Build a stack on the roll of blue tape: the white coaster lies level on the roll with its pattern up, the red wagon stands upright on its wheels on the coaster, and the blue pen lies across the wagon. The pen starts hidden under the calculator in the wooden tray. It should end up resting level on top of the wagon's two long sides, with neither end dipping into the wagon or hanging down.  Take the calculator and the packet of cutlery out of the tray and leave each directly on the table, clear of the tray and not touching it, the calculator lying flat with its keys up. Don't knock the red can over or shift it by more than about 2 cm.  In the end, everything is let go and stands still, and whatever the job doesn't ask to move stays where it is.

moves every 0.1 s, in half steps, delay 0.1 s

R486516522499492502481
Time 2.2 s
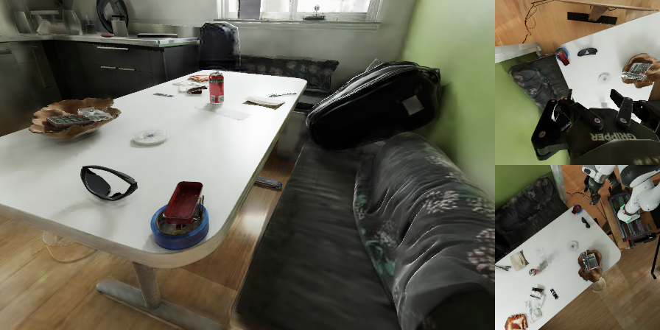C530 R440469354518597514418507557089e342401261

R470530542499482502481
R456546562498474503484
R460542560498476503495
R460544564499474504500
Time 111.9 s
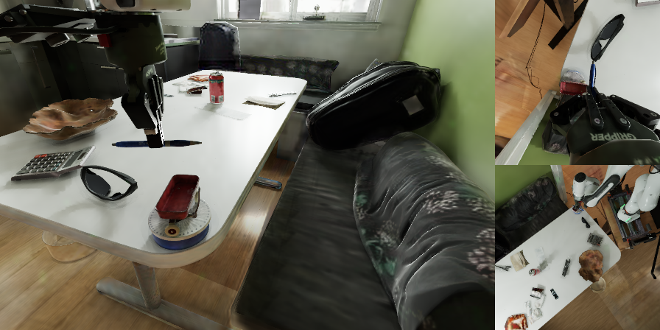C530 R471541338503600501494500600010e387399301

R537536484500518507490
R523546494500512507490
R520552499500508507490
R520552499499506504490
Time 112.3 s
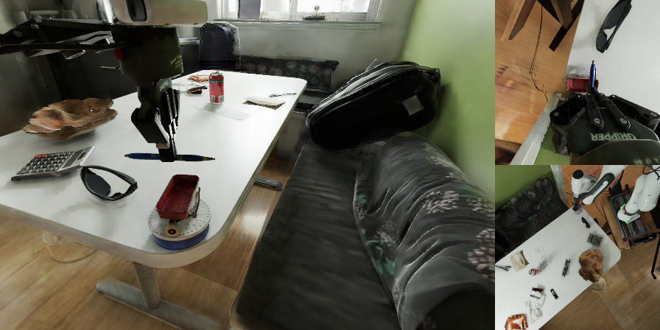C530 R473544335502600500500500600010e391401303

R523548498501504503490
R522542500
R521532502
R516528505
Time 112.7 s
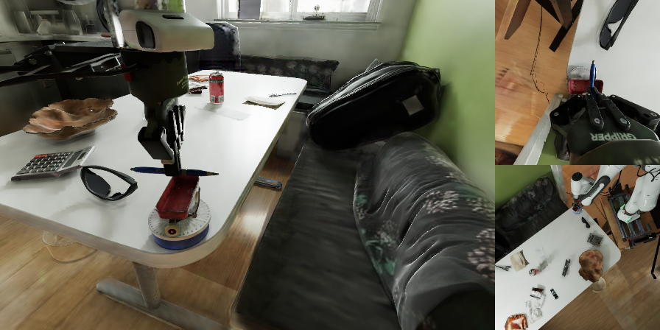C530 R475549334502600499502501600010e395403305

R513528506
R509530508
R509530508
R509526508
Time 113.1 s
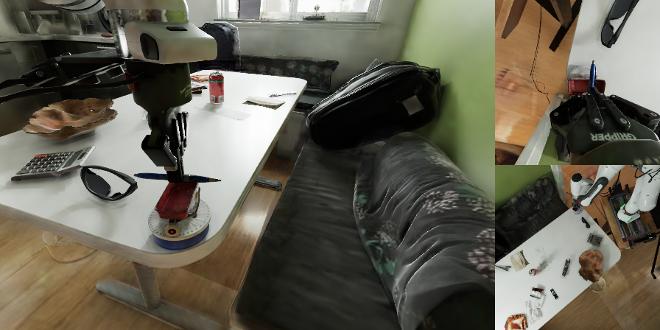C530 R476552334502600499503501600010e397404306

R508520510
R508514510
R507512512
R507510512
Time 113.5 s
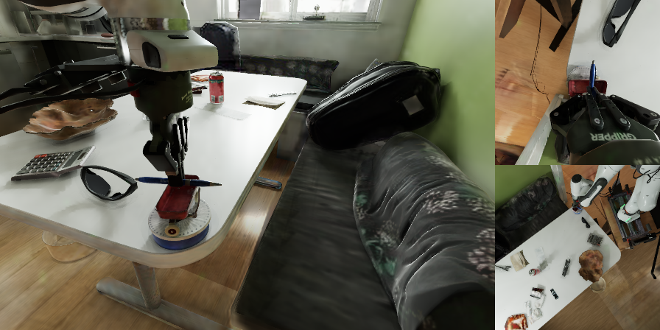C530 R476553334502600499503501600010e398405307

R505510511
R504510508
R505508503
R503506502
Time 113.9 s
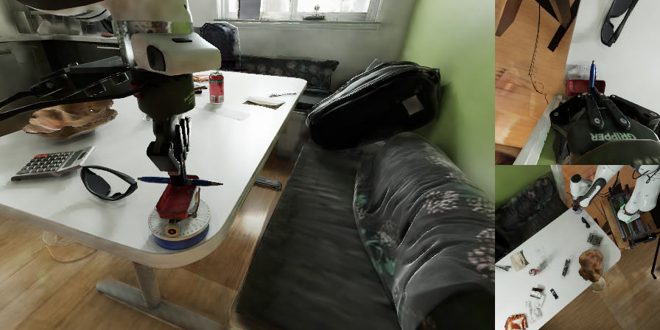C530 R476554335501600500502500600010e399405307

hold
hold
hold
R497496498
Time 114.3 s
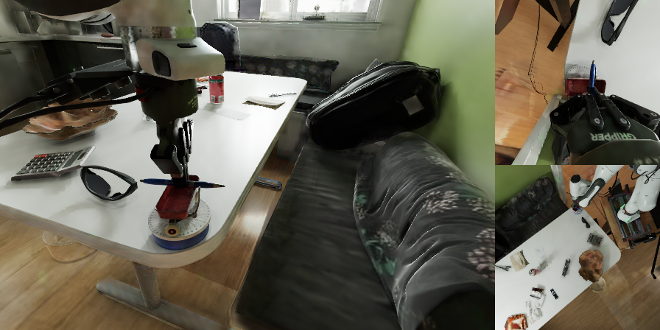C530 R477555335501600500502500600010e400406308

R497496498
R497496498
R497496498
R497496498
R497496498
R497496498500502500540
R497496498500502500540
R497496498500502500540
R497494498500502500540
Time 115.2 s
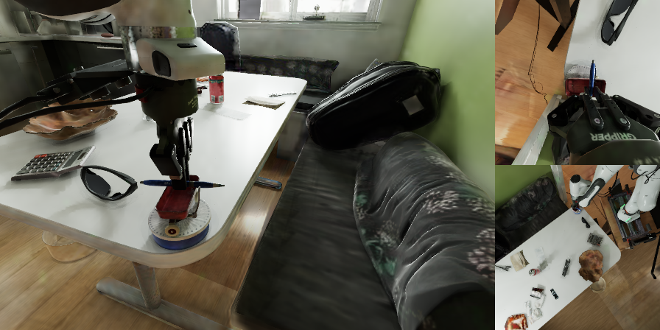C530 R477555335501600500502500600030e400406308

R496448499500502500540
R496402499499502502540
R494360498499502502540
R494334498499500502530
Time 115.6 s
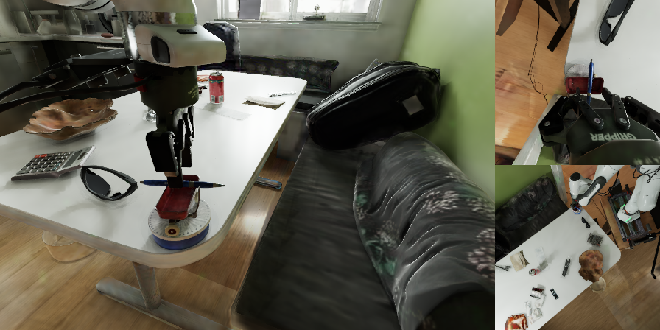C530 R477546335500600501502499600067e395403304

R492372497498500499521
R492422494496500499512
R493472493
R491504492493500500500
